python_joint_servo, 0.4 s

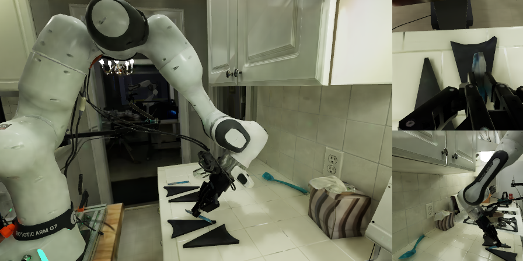R joints 7 27 -6 -118 5 107 3, 401 27 57, -64 4 -77, 7 100 0, 17. Camera 282 -526 462, 22 95 -23, 97 -24 -4
arm.servo_j([0.126, 0.478, -0.099, -2.060, 0.094, 1.860, 0.058])
arm.gripper.move(0.017)

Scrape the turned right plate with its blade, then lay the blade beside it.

arm.servo_j([0.215, 0.158, -0.055, -2.523, 0.100, 2.403, 0.196])
arm.gripper.move(0.000)
